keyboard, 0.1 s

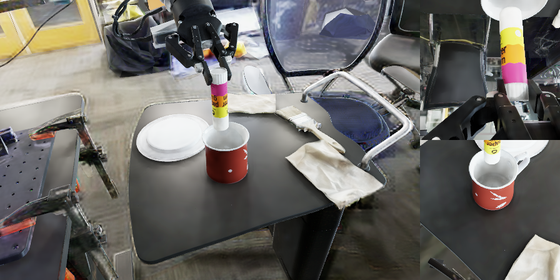R -3 208 446, 27 57 -77, 94 0 33, 29. Camera 431, -5 62 78, 100 8 0

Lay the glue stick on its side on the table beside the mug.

> x29
